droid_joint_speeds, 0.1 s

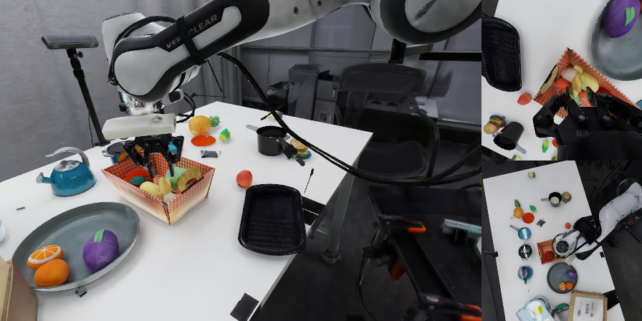R joints -5 55 -5 -60 2 114 70, 759 -118 120, -4 -4 -100, 98 21 -5, 45. Camera 487 398 459, 12 -86 -49, -99 -13 -2

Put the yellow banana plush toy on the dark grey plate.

[0.00, 0.04, 0.00, -0.01, 0.00, 0.06, 0.00, 0.49]
